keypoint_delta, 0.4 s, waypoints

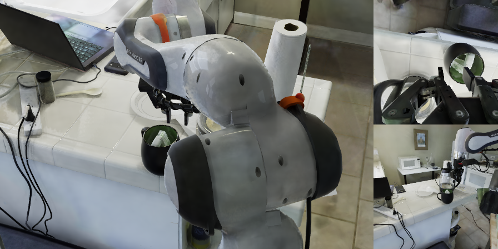R -18 772 959, 0 100 3, -99 0 17, 37. Camera 967, 0 64 77, 100 0 0

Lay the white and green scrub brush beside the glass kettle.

R458526543499500478497500506
